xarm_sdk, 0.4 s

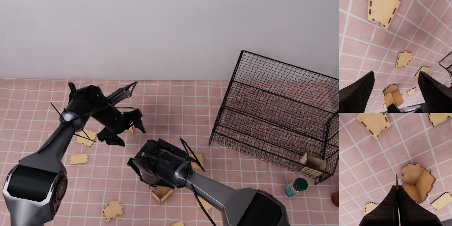R 257 53 78, 1 5 -100, -46 -89 -5, 2. L 390 118 94, -7 -42 -91, 41 -84 36, 70. Camera 18 8 939, 47 0 -88, 0 -100 1
right.set_servo_cartesian([257.2, 53.2, 78.4, -177.3, 0.5, -27.4])
right.set_gripper_position(16)
left.set_servo_cartesian([389.9, 117.9, 94.1, 158.5, 13.4, 20.9])
left.set_gripper_position(593)

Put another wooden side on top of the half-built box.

right.set_servo_cartesian([254.7, 46.8, 71.6, -179.4, 0.1, -28.5])
right.set_gripper_position(0)
left.set_servo_cartesian([479.5, 146.4, 41.4, 180.0, -5.8, -5.5])
left.set_gripper_position(596)
